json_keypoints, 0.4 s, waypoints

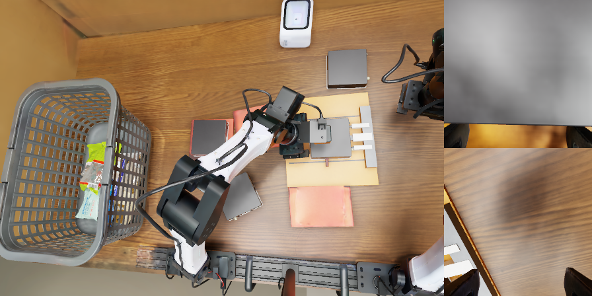R 388 -288 108, 0 0 -100, -26 -97 1, 61. L 346 -35 22, 5 -45 -89, -100 -3 -4, 69. Camera 145 -11 858, 21 24 -95, 4 -97 -24
{"right": {"points": [388.8, -287.3, 228.1, 398.9, -248.8, 107.9, 377.9, -327.0, 108.3]}, "left": {"points": [340.5, 18.5, 128.9, 302.1, -36.8, 20.1, 390.6, -34.1, 23.6]}}

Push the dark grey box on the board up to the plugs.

{"right": {"points": [388.9, -287.4, 227.8, 398.7, -249.3, 107.6, 377.9, -326.6, 108.1]}, "left": {"points": [344.4, 7.8, 133.4, 306.7, -50.2, 25.9, 394.7, -48.1, 30.0]}}
